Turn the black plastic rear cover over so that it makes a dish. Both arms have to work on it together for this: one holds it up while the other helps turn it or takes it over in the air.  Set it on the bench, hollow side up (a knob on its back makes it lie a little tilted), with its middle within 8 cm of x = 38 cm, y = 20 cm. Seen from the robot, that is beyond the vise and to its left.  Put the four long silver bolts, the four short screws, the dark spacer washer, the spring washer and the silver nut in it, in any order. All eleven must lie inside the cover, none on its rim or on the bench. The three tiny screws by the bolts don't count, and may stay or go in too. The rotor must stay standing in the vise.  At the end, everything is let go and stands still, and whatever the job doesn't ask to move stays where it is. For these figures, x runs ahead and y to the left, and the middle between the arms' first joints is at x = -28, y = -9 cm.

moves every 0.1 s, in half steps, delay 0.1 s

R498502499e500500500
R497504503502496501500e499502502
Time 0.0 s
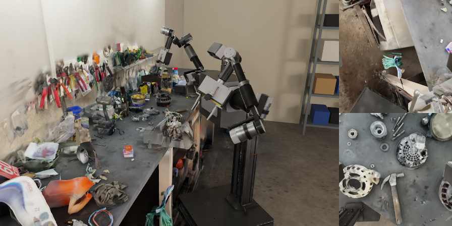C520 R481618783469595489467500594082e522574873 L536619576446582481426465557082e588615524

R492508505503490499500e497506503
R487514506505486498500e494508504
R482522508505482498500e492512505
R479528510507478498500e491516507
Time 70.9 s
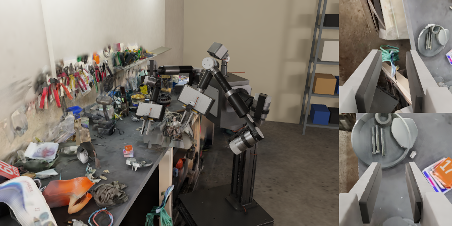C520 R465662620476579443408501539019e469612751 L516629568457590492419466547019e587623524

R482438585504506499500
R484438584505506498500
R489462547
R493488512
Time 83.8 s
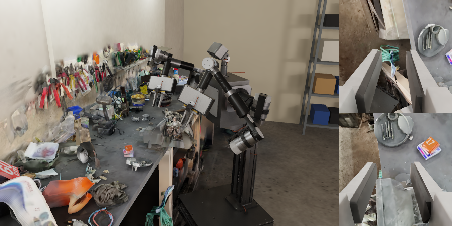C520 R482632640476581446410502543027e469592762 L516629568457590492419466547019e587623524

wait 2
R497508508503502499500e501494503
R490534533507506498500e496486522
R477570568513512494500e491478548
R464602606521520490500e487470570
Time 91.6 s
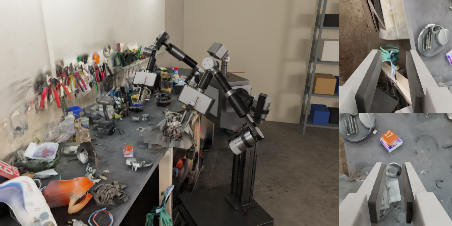C520 R457630658473583451413501550013e478566784 L516629568457590492419466547019e587623524

hold
R497504486499498502490e495508490
R487518448496494505490e485530460
R478540403494488506490e472562424
R479564365494484506490e469596393
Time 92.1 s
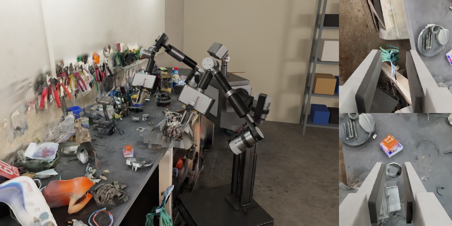C520 R455633651472581449412500547013e476571778 L516629568457590492419466547019e587623524

R485590343492486505490e474626372
R494616336490486503490e487648366
R505640345492488499490e507660369
R519656365495492496490e527660378
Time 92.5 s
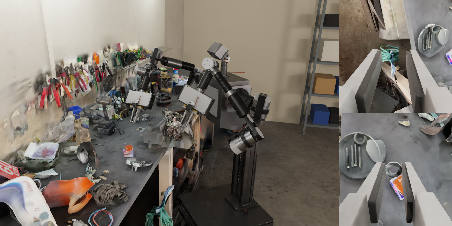C520 R450652619474576441408497538013e473596753 L516629568457590492419466547019e587623524

R533660391499494496490e545646395
R540652419503496492490e552624415
R541624447503498492490e548594439
R532578471e531554467
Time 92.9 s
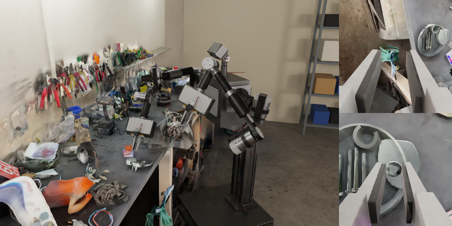C520 R455682599478577440406500535013e480623734 L516629568457590492419466547019e587623524

R515530488e514520486
R503506497
hold
hold
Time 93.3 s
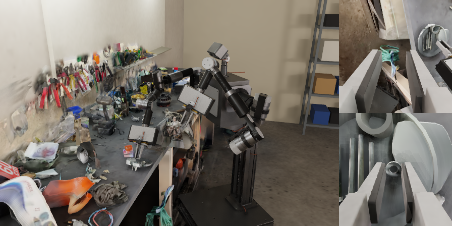C520 R458689596479577440406501535013e483630730 L516629568457590492419466547019e587623524

hold
R502500501502500501517
R500500500502500501517
R500500500500500500507
hold
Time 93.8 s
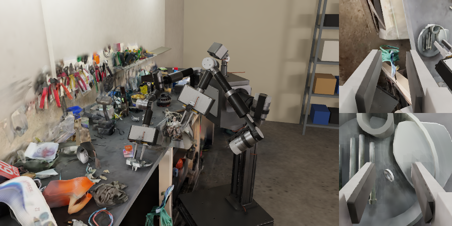C520 R458689596479577440406501534029e484629730 L516629568457590492419466547018e587623524

hold
hold
R503478510
R508456518
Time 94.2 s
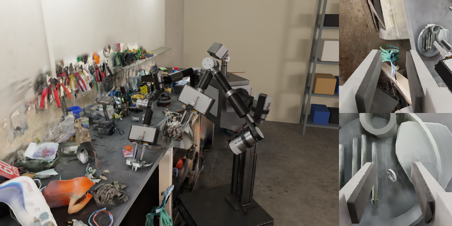C520 R459689596479577440406501534029e483629731 L516629568457590492419466547018e587623524

R510436544502502501500
R510428565503504499500
R508426577503504499500
R509430582502506501500
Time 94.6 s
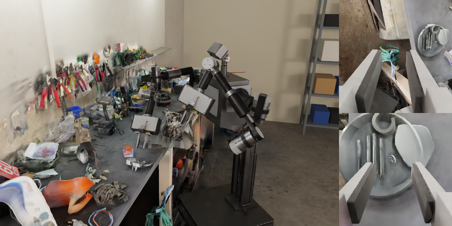C520 R462676606479578442407501536029e476621739 L516629568457590492419466547018e587623524

R509432582502506501500
R510436584504504499500e468460565
R509436586504504499500e472462564
R512436583502506501500
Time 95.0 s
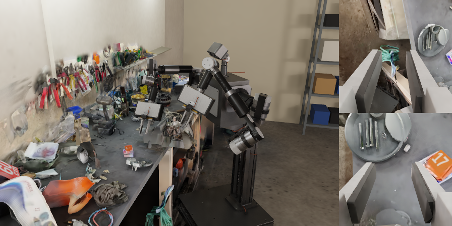C520 R464663624477580445408501539029e468611753 L516629568457590492419466547018e587623524

R512436585502506501500
R512434585503506499500
R504460548
R498488512
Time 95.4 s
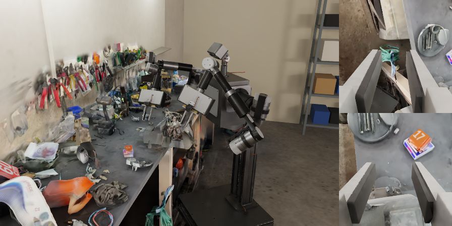C520 R467650640475582448410501543029e464603765 L516629568457590492419466547018e587623524

hold
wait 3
R498504510e499494508
R491516542507504498500e496480528
R482532585514512497500e495462556
